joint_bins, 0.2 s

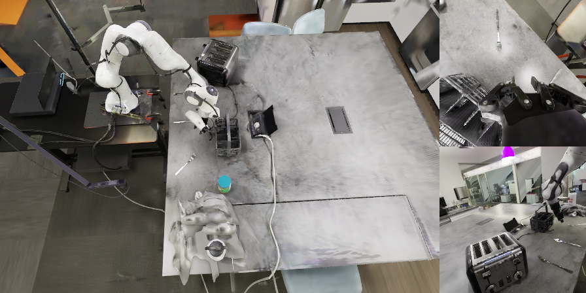R joints -6 30 -22 -111 -4 127 -65, 484 -297 114, -30 -12 -95, -64 76 10, 49. Camera 551 -1101 1447, 4 45 -89, 100 -9 0

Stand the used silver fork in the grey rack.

120 140 121 133 119 143 123 143
